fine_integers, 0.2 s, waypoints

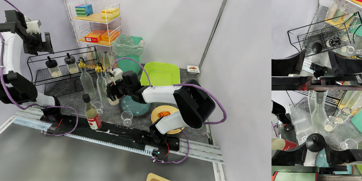R 164 5 146, 35 88 -33, 93 -38 0, 61. L 214 408 324, 75 29 -60, 35 -94 0, 83. Camera -359 -259 682, 72 17 -68, 23 -97 0
16401,513,14634,-17752,-11900,-12571,6091,21397,40804,32429,-26246,-4762,-13213,8302

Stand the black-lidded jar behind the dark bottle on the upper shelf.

15393,-559,18480,-17711,-11958,-12534,3991,21395,40803,32425,-26262,-4767,-13192,8315
